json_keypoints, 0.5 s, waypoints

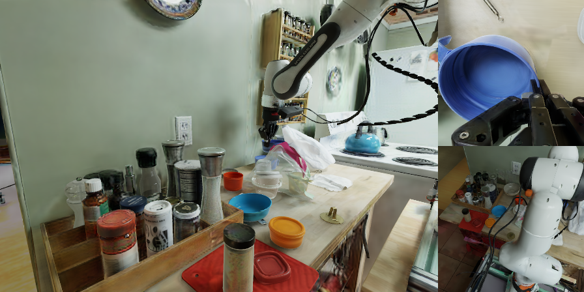R 617 -17 129, 16 -9 -98, -5 99 -10, 3. Camera 63 758 303, 74 -65 -19, -66 -75 1
{"arm": {"points": [598.0, -6.6, 247.1, 617.3, -28.9, 130.2, 616.1, -5.6, 127.9]}}

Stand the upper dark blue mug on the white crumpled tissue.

{"arm": {"points": [412.8, -80.0, 257.1, 432.2, -100.4, 140.0, 431.5, -80.2, 138.1]}}
